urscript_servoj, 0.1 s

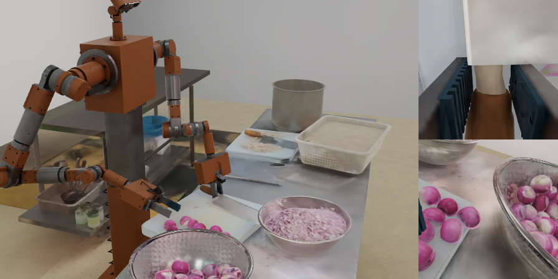R joints 69 -70 -83 -120 13 30 -8, 388 -389 171, 94 0 -34, 10 -96 27, 88. L joints -101 -109 146 -88 9 99 -33, 411 9 42, 21 -9 -97, -39 -92 0, 23. Camera 988 -1677 933, -32 88 -34, 94 34 0
servoj([1.2098, -1.2274, -1.4571, -2.0926, 0.2251, 0.5224, -0.1423]) # right
rq_move(0) # right
servoj([-1.7662, -1.9063, 2.5470, -1.5365, 0.1511, 1.7325, -0.5744]) # left
rq_move(187) # left

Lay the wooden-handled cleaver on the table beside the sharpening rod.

servoj([1.2111, -1.2251, -1.4551, -2.0963, 0.2259, 0.5259, -0.1429]) # right
servoj([-1.7655, -1.9067, 2.5507, -1.5562, 0.1572, 1.7451, -0.5737]) # left
rq_move(255) # left
